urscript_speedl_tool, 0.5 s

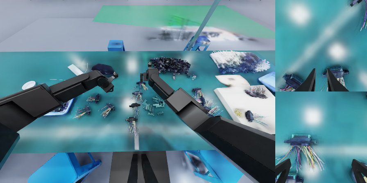R 95 518 420, 0 90 43, 100 -1 2, 100. L -198 498 302, 12 98 12, 71 0 -70, 18. Base. Camera 628, 0 87 50, 100 0 0

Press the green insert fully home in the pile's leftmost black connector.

speedl(in_tool([-0.001, -0.006, -0.002, 0.00, 0.00, 0.00]), a=5) # right
rq_move(0) # right
speedl(in_tool([0.000, 0.000, 0.000, 0.00, 0.00, 0.00]), a=5) # left
rq_move(205) # left
set_base([0.000, 0.000, 0.000])
